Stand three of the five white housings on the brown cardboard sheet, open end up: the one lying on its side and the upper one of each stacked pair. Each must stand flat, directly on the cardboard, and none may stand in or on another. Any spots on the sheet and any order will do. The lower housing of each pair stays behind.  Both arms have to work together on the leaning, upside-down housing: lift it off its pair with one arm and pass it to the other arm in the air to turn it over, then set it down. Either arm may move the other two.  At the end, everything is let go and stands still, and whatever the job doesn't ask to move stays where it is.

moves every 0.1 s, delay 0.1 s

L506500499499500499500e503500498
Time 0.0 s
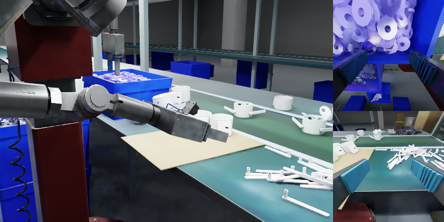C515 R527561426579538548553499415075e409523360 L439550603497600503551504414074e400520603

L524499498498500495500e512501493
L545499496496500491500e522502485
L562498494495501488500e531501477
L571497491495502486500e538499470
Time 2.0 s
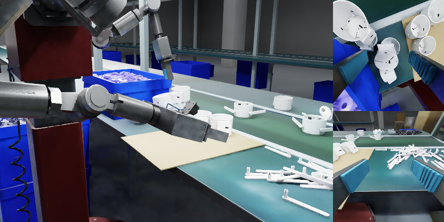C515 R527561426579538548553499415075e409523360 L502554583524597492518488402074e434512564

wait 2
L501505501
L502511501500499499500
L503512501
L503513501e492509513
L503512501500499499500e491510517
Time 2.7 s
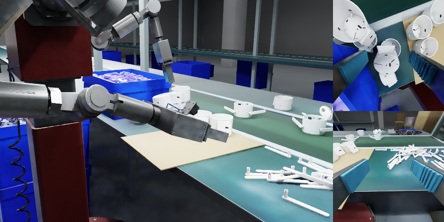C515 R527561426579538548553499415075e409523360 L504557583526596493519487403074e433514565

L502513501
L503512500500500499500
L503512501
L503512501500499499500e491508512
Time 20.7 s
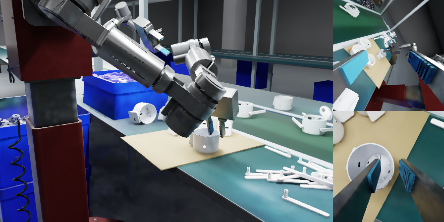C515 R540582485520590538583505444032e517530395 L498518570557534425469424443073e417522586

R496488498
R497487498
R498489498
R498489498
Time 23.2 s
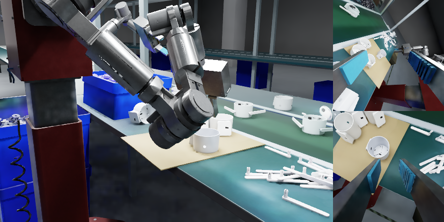C515 R530560466525586543583503444032e510537386 L498518570557534425469424443073e417522586

hold
L500504497501501501500e501500499
L499517491505503505500e503500497
L497533483511505510500e505500495
L494546478517508514500e508500492
L490555478522510517500e510499490
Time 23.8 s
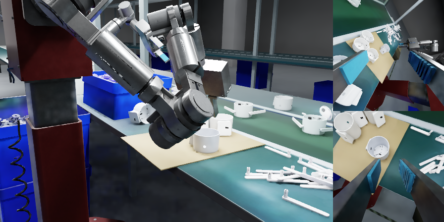C515 R530560466525586543583503444032e510537386 L496531564546552428474430434073e419522584

L486558481526511518500e512499487
L484556487530511517500e512499485
L483549495533511515500e513499483
L484539502534511512500e513499482
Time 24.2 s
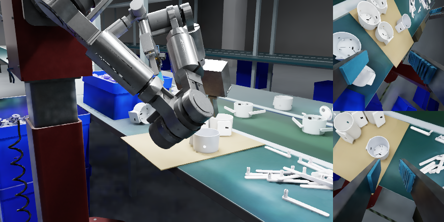C515 R530560466525587543583503444032e510537386 L491552559522583449477453415073e423521579

L489527507534510509500e512498481
L494515510533509506500e512497481
L498504510531508503500e511497482
L502496509528507500500e509497484
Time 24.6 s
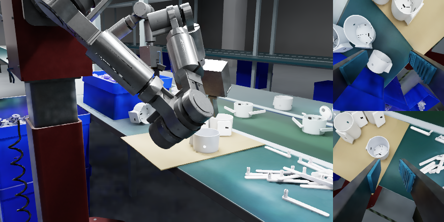C515 R530560466525587543583503444032e510537386 L487562563507600498466501406073e428520571

L505492506522506499500e507497486
L505492504516504498500e505498489
L503494502510502498500e503499494
L501497500504501499500e501499498
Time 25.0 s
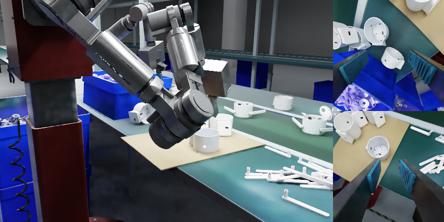C515 R530560466525587543583503444032e510537386 L488559565510597523460525412073e431519566

hold
hold
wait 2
L500503501e500501499
L499509503504500501500e497506496
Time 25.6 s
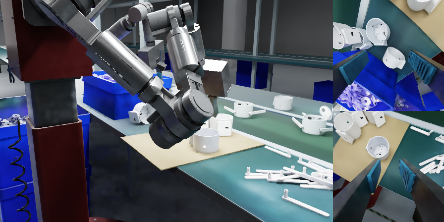C515 R530560466525587543583503444032e510537386 L488559565510597523460525412073e430520565

L498516505508501500500e495513491
L497522505511502500500e491520487
L496525505514503500500e488523483
L496523503515504499500e485525481
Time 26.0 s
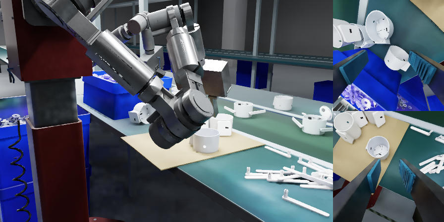C515 R530560466525587543583503444032e510537386 L487567568511592538459539418073e427527560

L496520500516505498500e483526479
L496517496516507497500e481525478
L496511492515508497500e481523478
L496507489513507497500e482519479
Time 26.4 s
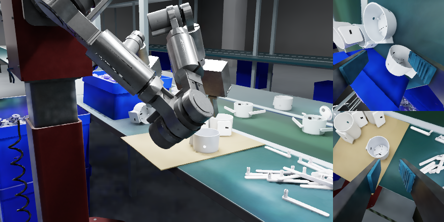C515 R530560466525587543583503444032e510537386 L486574567519580557454558433073e420536552

L498503489511506496500e485514482
L499501490508505497500e488510487
L499500493505503499500e493506491
L500500497e498502496
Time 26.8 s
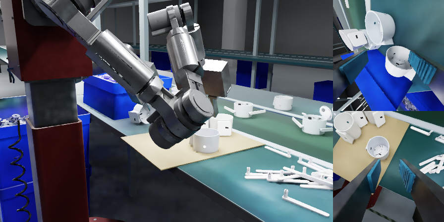C515 R530560466525587543583503444032e510537386 L485574563526572565452568444073e415541547

hold
hold
hold
hold
L500500500500500500460
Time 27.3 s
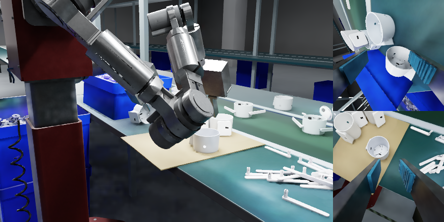C515 R530560466525587543583503444032e510537386 L485575563526571565452568445073e415541546

L500500500500500500460
L500500500500500500479
L500500500500500500493
hold
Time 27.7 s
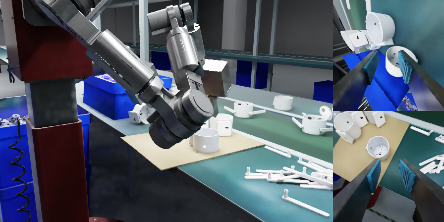C515 R530560466525587543583503444032e510537386 L485575563526571565452568445033e415541546

hold
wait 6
L501502503501500500500e500500501
L502508509504498502500e503498502
L503515517507496503500e507495503
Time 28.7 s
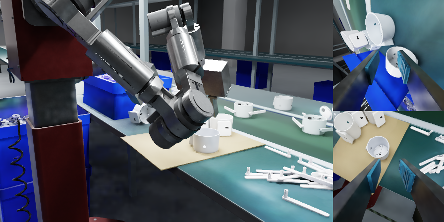C515 R530560466525587543583503444032e510537386 L485577564525570567451569446032e416541546

L502519524509495504500e508494504
L500519527510495504500e508493503
L498516524508495504500e507494503
L498509516505497502500e505496502
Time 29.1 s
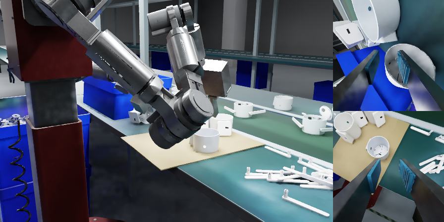C515 R530560466525587543583503444032e510537386 L485584574516561577451573452032e418539547

L499503507e502499501
hold
hold
hold
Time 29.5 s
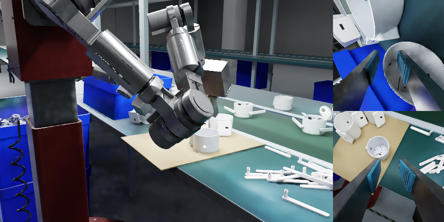C515 R530560466525587543583503444032e510537386 L485585576515560578452573453032e419538548

hold
L500500500500500500468
L500500500500500500468
L500500500500500500489
L501500499499499499490
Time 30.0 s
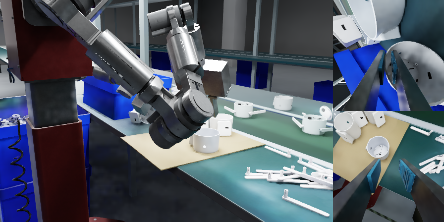C515 R530560466525587543583503444033e510537386 L485584576515560579450573454010e419538548

L501500500500499499490
L501501500500499499491
hold
hold
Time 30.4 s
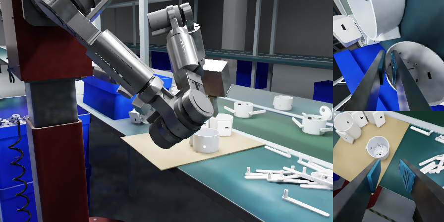C515 R530560466525587543583503444033e510537386 L485584576514560579450573454010e419538547

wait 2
L502495498498500499491e500500501
L506482493496502497491e501499503
L509469490494503496491e502498504
L509462490493504497491e504496504
